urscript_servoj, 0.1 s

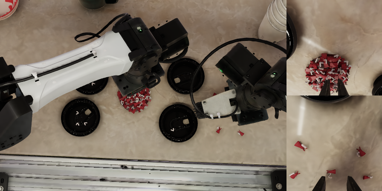R joints 44 87 47 -45 0 -58, 183 -222 31, 6 5 -100, 98 21 7, 32. L joints -59 136 117 -71 0 -87, 235 7 37, -1 1 -100, 48 -88 -1, 13. Camera 1 6 860, 24 -2 -97, -1 -100 1
servoj([0.7705, 1.5202, 0.8273, -0.7906, 0.0044, -1.0102]) # right
rq_move(169) # right
servoj([-1.0299, 2.3694, 2.0339, -1.2453, -0.0005, -1.5270]) # left
rq_move(220) # left

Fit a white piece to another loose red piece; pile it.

servoj([0.7730, 1.5195, 0.8245, -0.7841, 0.0034, -1.0065]) # right
rq_move(179) # left
